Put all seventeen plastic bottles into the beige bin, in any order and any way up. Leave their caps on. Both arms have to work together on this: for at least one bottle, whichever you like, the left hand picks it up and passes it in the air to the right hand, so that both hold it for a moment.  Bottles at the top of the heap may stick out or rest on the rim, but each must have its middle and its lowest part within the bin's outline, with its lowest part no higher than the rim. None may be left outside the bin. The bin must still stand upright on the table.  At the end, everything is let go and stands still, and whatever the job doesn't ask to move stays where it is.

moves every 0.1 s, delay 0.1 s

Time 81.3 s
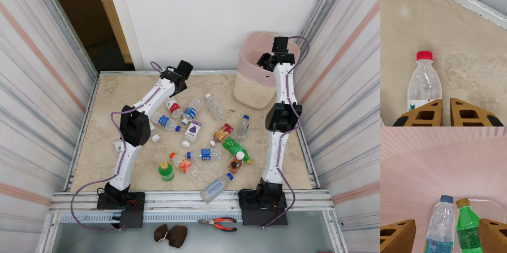C560 R594696457512576564583528452054 L474705425477578558586488550002

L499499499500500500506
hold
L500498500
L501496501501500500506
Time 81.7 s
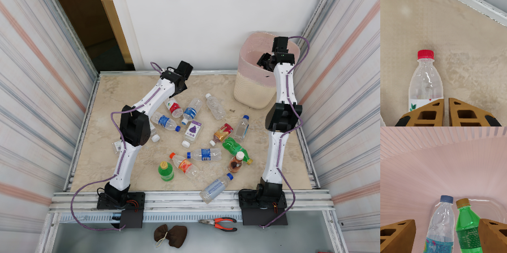C560 R594696457512576564583528452054 L474706425477579557586489550000

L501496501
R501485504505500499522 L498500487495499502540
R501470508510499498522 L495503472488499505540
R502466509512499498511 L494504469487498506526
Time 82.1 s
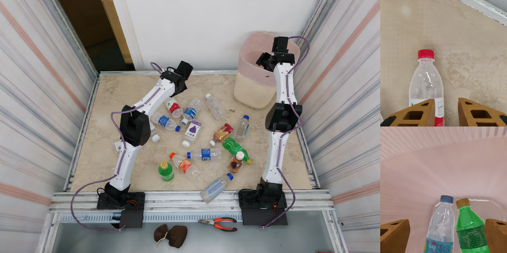C560 R594696458512576564583528452075 L473707424476580555585491551039

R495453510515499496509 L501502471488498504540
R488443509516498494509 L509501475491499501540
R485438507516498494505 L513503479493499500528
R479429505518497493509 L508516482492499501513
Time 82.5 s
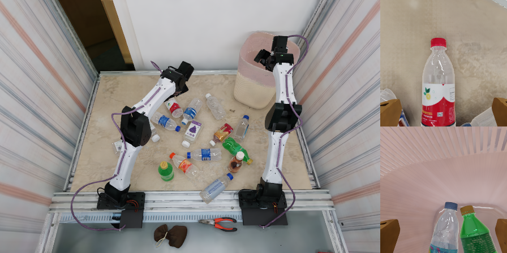C560 R592693460513572568584529454083 L473705419473582550584495553082

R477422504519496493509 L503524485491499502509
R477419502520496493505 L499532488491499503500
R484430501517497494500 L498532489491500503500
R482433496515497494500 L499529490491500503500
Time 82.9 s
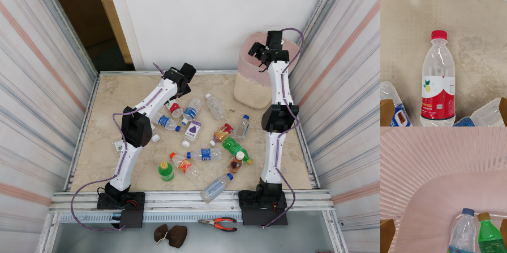C560 R584682462513565575587530460092 L474707416472583548583496555092

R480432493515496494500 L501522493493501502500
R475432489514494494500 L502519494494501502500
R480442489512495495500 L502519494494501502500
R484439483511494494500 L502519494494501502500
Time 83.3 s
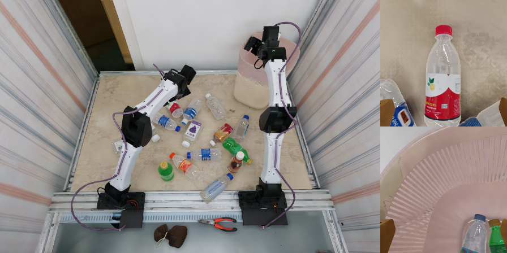C560 R577670462512558581589529466092 L473709415471584546583498555092

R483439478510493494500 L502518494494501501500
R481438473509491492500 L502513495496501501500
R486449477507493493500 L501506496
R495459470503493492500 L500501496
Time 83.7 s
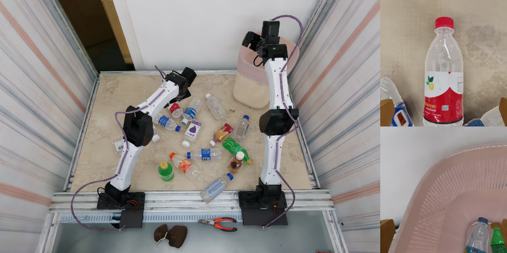C560 R572659457510553585592528472092 L474713415471585543584500555092

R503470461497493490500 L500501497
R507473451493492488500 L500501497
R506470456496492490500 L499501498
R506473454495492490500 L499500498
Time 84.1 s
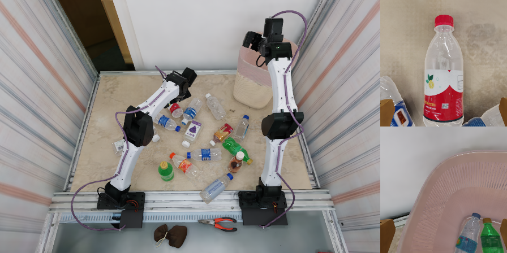C560 R571653449509554584595519477092 L474713414471586543584501555092

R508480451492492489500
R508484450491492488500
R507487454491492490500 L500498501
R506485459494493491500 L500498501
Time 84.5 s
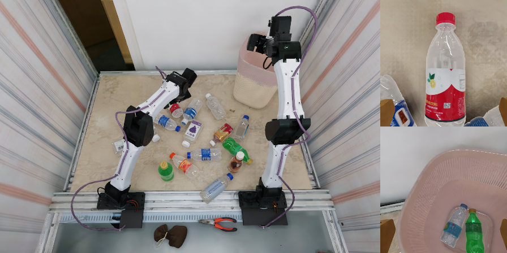C560 R573647437510558581598508482092 L474714414471586542584502555092

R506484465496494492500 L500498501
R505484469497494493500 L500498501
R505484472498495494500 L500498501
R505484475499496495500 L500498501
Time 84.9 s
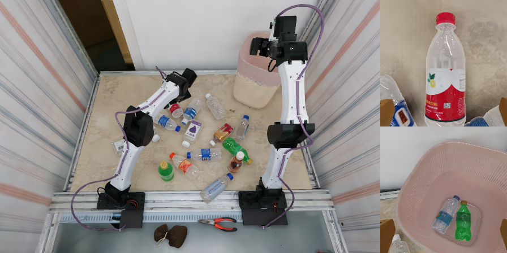C560 R574645430511561579599501486092 L474714414471586542584502555092

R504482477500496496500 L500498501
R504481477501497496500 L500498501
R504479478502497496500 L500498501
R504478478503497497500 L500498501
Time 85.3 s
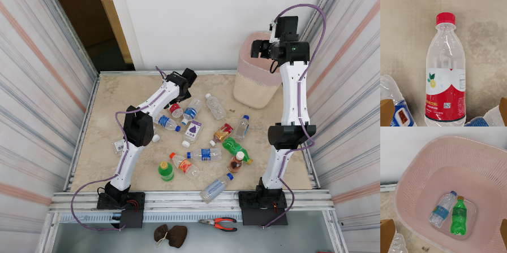C560 R574645427511562578599496489092 L474714414471586542584502555092

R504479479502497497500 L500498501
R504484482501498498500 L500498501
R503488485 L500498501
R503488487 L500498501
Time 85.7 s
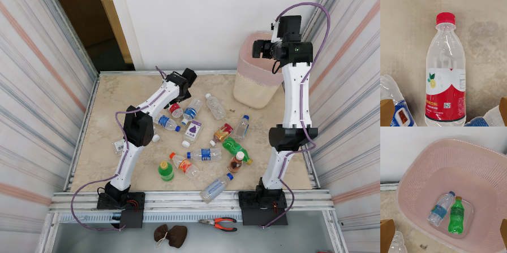C560 R575642424511562578599495490092 L474714414471586542584502555092

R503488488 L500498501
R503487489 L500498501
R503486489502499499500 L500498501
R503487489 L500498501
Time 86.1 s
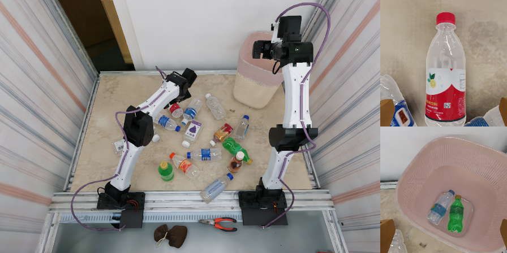C560 R575642424511562577599494490092 L474714414471586542584502555092

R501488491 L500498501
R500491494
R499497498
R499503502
